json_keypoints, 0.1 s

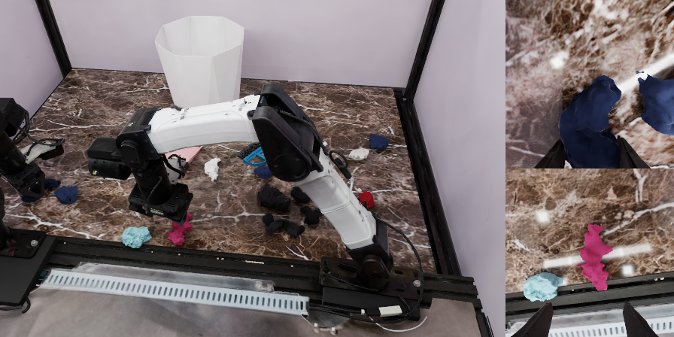R 60 27 86, 18 -1 -98, -18 -98 -2, 67. L 159 399 17, 12 -8 -99, -52 -86 1, 45. Camera -486 -221 767, 72 9 -69, 12 -99 0
{"right": {"points": [39.2, 27.6, 203.7, 68.1, 69.2, 86.6, 52.3, -16.1, 84.6]}, "left": {"points": [145.6, 408.1, 136.3, 142.7, 370.8, 17.7, 176.2, 426.4, 17.2]}}

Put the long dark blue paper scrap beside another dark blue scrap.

{"right": {"points": [40.2, 25.9, 197.3, 70.6, 63.7, 79.1, 54.6, -22.3, 79.9]}, "left": {"points": [147.8, 408.3, 136.9, 148.6, 372.8, 18.6, 178.4, 422.3, 18.1]}}
